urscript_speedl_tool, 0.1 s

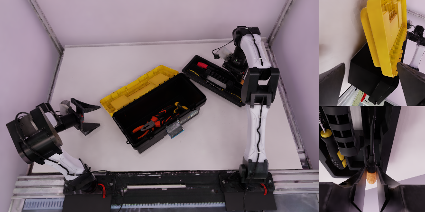R 334 888 660, -1 100 -1, 60 2 80, 18. L -310 882 474, 67 43 61, 17 -88 44, 88. Camera 956, -4 86 51, 100 4 0

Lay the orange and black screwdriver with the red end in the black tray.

speedl(in_tool([-0.002, -0.001, 0.016, 0.00, 0.00, 0.00]), a=5) # right
rq_move(255) # right
speedl(in_tool([0.000, 0.000, 0.000, 0.00, 0.00, 0.00]), a=5) # left
rq_move(1) # left
